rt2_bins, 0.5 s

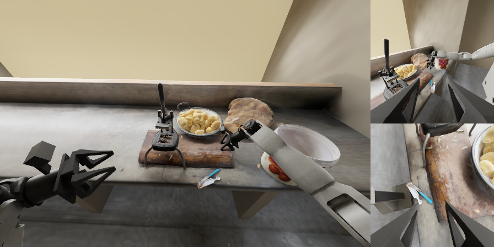R 658 -179 233, 9 59 -81, 96 -25 -7, 55. L 344 262 530, 50 -87 0, -87 -50 0, 57. Base. Camera 155 62 810, 79 -1 -62, 0 -100 1

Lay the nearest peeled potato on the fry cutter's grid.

0 128 128 128 128 128 128 97 128 128 128 128 128 128 93 147 134 128
